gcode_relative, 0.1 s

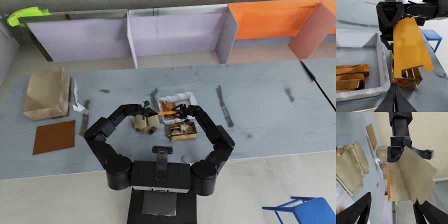R 490 -43 212, -13 99 0, 18 2 98, 54. L 468 82 213, 6 -94 -33, -98 -13 18, 0. Camera -170 -38 1333, 51 3 -86, 6 -100 1

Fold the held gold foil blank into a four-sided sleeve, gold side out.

T1 G91 G1 X-1.4 Y-0.1 Z3.6 A0.3 B-3.1 C0.0 S44.2
T2 G91 G1 X0.0 Y0.0 Z0.0 A0.0 B0.0 C0.0 S0.0
